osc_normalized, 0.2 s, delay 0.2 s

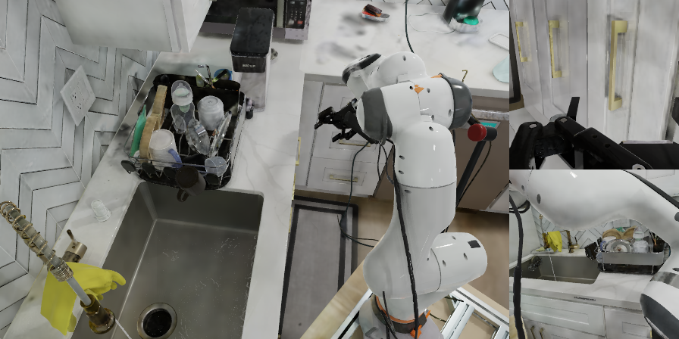R 513 -398 -46, 49 36 -79, 65 46 61, 88. Camera 13 501 931, 44 -47 -76, -73 -69 0

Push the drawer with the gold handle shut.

done
